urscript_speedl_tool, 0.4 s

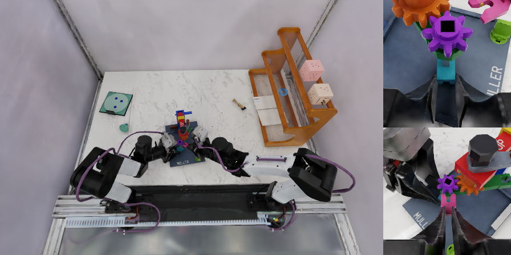R -17 826 384, -80 28 53, 55 -1 83, 7. L -79 918 406, 83 35 44, 47 0 -88, 20. Camera 953, -1 87 50, 100 1 0

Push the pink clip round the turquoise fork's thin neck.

speedl(in_tool([0.000, 0.000, 0.000, 0.00, 0.00, 0.00]), a=5) # right
rq_move(255) # right
speedl(in_tool([0.000, 0.001, 0.000, -0.01, 0.02, 0.01]), a=5) # left
rq_move(255) # left
